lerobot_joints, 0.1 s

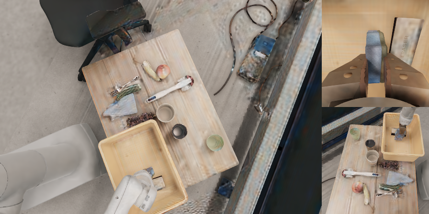R joints -34 36 54 104 -36 58 -141, 401 -241 104, 0 0 -100, -3 -100 0, 19. Camera 543 -81 1085, 6 10 -99, 91 -42 1
{"j1.pos": -34.0, "j2.pos": 36.3, "j3.pos": 53.9, "j4.pos": 104.1, "j5.pos": -36.3, "j6.pos": 57.8, "j7.pos": -141.1, "grip.pos": 14}

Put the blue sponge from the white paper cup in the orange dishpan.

{"j1.pos": -33.6, "j2.pos": 37.1, "j3.pos": 53.6, "j4.pos": 104.1, "j5.pos": -36.8, "j6.pos": 57.5, "j7.pos": -141.2, "grip.pos": 36}
